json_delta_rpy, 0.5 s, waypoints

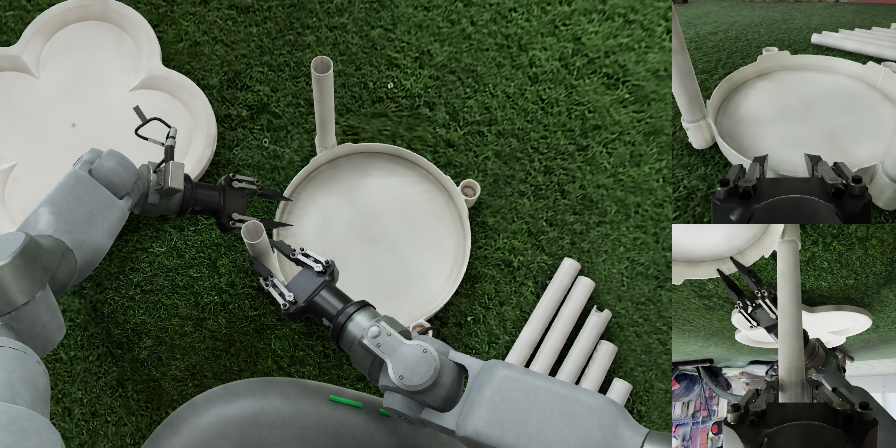R 349 203 221, 39 85 -36, -91 42 0, 28. L 460 216 35, 29 -79 -55, -94 -34 0, 41. Camera 120 20 1244, 27 9 -96, 31 -95 0

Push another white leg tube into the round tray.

{"right": {"position": {"x": -0.4, "y": -0.4, "z": -0.1}, "rotation": {"roll": -0.8, "pitch": 0.3, "yaw": -0.2}, "grip": 0.00}, "left": {"position": {"x": -1.9, "y": 2.9, "z": 2.1}, "rotation": {"roll": 0.9, "pitch": 0.5, "yaw": 0.2}, "grip": 0.43}}
